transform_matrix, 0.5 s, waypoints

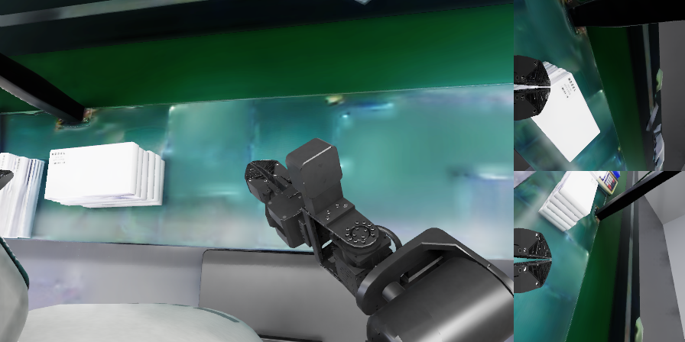R 293 -52 217, 56 64 -52, 57 -76 -31, 0. L 284 446 208, 54 -54 -65, -52 -81 25, 0. Camera 152 -199 771, 23 24 -94, 5 -97 -23
right matrix: 0.594 0.574 0.564 0.293 0.119 -0.756 0.643 -0.052 0.796 -0.314 -0.517 0.217; gripper: 0.000
left matrix: 0.664 -0.522 0.536 0.284 -0.201 -0.815 -0.544 0.446 0.721 0.254 -0.645 0.208; gripper: 0.000

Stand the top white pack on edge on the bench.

right matrix: 0.613 0.687 0.391 0.305 0.095 -0.555 0.827 0.105 0.784 -0.470 -0.405 0.198
left matrix: 0.714 -0.566 0.411 0.291 -0.210 -0.734 -0.646 0.445 0.667 0.376 -0.643 0.190
